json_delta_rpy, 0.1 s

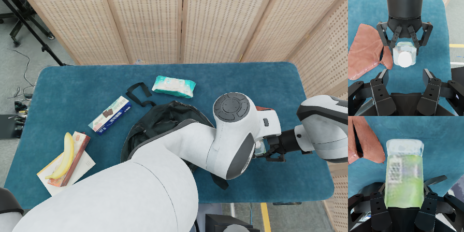R 358 -319 116, -6 61 -79, -99 -11 -1, 53. L 348 -245 228, 4 -44 -90, -99 -11 0, 60. Camera 172 -3 856, 38 3 -93, 7 -100 -1

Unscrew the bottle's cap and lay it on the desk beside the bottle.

{"right": {"grip": 0.15}}
